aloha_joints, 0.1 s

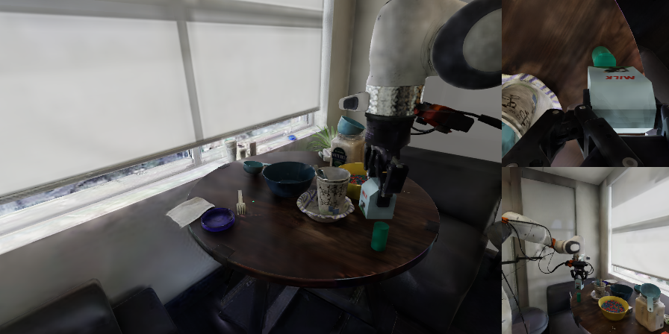R joints 16 -14 1 -126 0 112 -22, 455 141 136, 0 0 -100, -65 76 0, 51. Camera 307 623 401, 68 -62 -39, -69 -72 -6
[0.276, -0.249, 0.025, -2.201, 0.002, 1.953, -0.393, 0.58]

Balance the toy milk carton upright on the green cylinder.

[0.277, -0.249, 0.021, -2.201, -0.001, 1.953, -0.394, 0.13]
